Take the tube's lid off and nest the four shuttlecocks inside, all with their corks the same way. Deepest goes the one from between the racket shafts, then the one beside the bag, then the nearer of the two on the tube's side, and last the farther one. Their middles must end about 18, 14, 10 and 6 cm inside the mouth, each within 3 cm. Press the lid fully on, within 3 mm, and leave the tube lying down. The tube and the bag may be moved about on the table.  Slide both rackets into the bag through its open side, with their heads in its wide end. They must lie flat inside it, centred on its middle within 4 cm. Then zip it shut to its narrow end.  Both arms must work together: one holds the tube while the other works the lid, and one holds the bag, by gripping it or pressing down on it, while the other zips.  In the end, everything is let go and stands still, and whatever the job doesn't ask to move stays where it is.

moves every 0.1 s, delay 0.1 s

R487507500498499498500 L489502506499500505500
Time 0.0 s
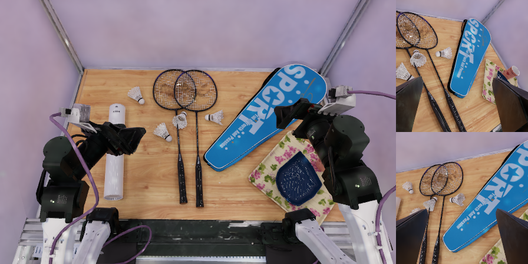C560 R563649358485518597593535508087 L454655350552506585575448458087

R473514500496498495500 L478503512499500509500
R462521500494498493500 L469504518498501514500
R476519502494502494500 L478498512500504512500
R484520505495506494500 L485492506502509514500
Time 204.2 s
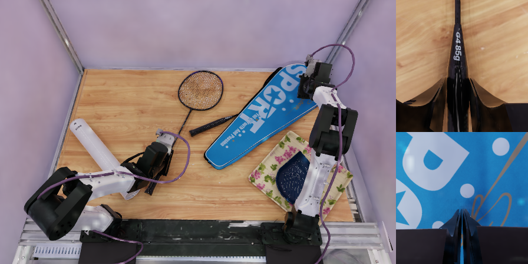C560 R613734439506569572600499492000 L467739362527569567592503460025

R498515491494501501500 L521464547514522489490
R498515491494501501500 L524461548515522489490
R498515491494501501500 L526460551517521489490
R498515491494501501500 L525461550517519489490
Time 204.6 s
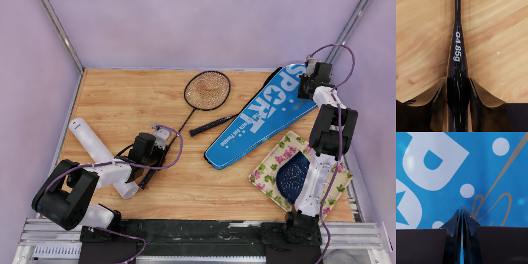C560 R613734439506569572600499492000 L464742366536571560586499450025

R498515491494501501500 L524462549518516490490
R498515490494501501500 L522465545517513492490
R498515491494501501500 L520467543517510493490
R498515491494501501500 L500500500500500500490
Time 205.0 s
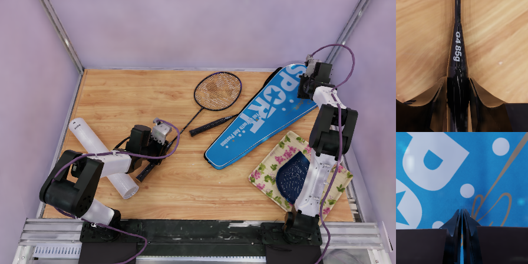C560 R613734439506569572600499492000 L465742371545570555580495440025

R498515491494501501500 L500500500
R498515490494501501500 L499500498
R498515490494501501500
R498515490494501501500
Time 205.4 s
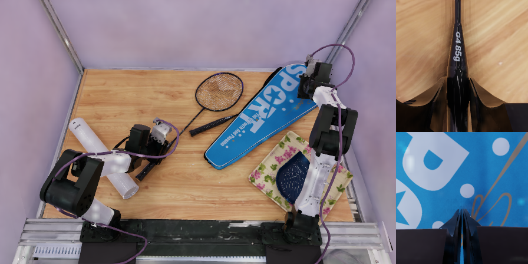C560 R613734439506569572600499492000 L465742371547570554579495439025

R498515491494501501500
R498515490494501501500 L500495503501499502490
R498515491494501501500 L500491506502500504490
R498515491494501501500 L500489509502501506490
R498515491494501501500 L500486512503502507490
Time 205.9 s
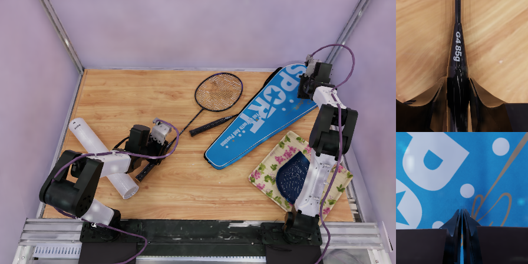C560 R613734439506569572600499492000 L465742370546571554579495439025

R498515491494501501500 L504485517504503506490
R498515491494501501500 L507484521505503505490
R498515491494501501500 L510484523506504503490
R498515491494501501500 L512483525507504502490
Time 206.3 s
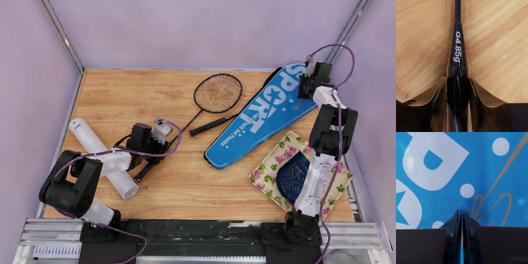C560 R613734439506569572600499492000 L464742370541576551579498439026

R498515491494501501500 L514483527508504501490
R498515490494501501500 L515482528509505501490
R498515490494501501500 L516482529509505501490
R498515491494501501500 L515482527509505500490
